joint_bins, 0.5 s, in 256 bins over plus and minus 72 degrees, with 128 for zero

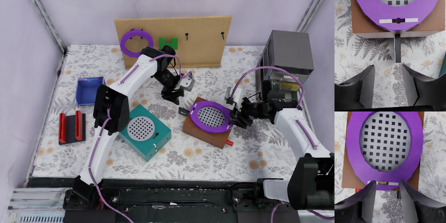R joints 0 74 51 -40 -42 -62, 280 -211 139, 33 68 -66, 93 -34 11, 36. L joints -30 140 130 -73 46 84, 387 -22 102, -27 -66 -70, -90 42 -5, 41. Camera -173 12 972, 50 2 -87, 1 -100 -2

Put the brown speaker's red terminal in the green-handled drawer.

127 127 128 126 128 127 104 128 128 127 129 128 128 115
